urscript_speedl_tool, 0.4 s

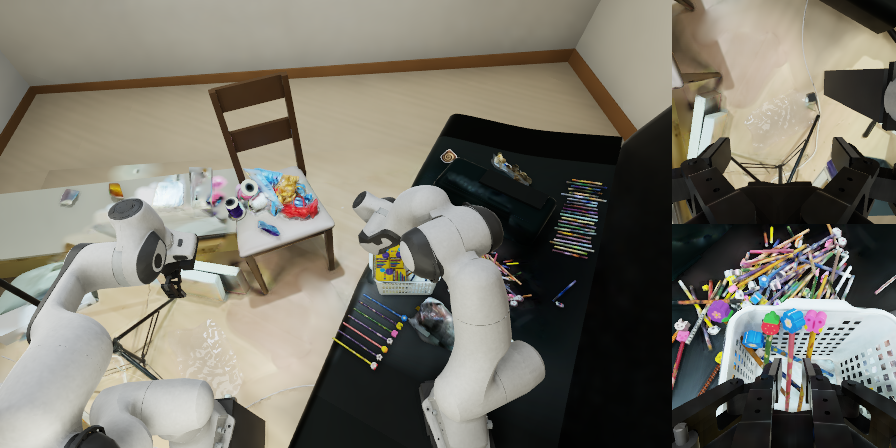R 265 1206 694, 66 73 -15, -11 -10 -99, 19. L -445 937 451, 1 100 -2, 6 -2 -100, 85. Camera 1369, -2 83 56, 100 3 0

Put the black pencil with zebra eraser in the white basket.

speedl(in_tool([0.116, -0.208, 0.010, 0.10, -0.61, 0.26]), a=5) # right
rq_move(200) # right
speedl(in_tool([0.000, 0.000, 0.000, 0.00, 0.00, 0.00]), a=5) # left
rq_move(0) # left
